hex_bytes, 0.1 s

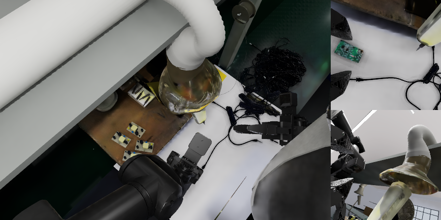R 219 636 218, -90 -44 -8, -44 85 29, 48. L 73 801 156, 20 90 40, 84 5 -55, 60. Camera 855, 0 92 40, 100 0 0

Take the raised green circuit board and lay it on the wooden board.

8008008008008008007898057F280375D7C38F2680
